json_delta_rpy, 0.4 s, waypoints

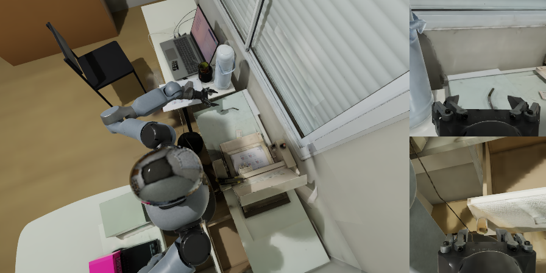R -31 -227 140, 64 20 -74, 1 -97 -25, 50. L 383 455 304, 86 -26 -44, -28 -96 2, 88. Camera 84 -83 1392, 11 29 -95, 93 -36 0

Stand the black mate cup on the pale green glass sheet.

{"right": {"position": {"x": -0.1, "y": 0.1, "z": 0.0}}, "left": {"position": {"x": -45.8, "y": 147.2, "z": 60.3}, "rotation": {"roll": 1.1, "pitch": 16.6, "yaw": -7.8}, "grip": 1.00}}
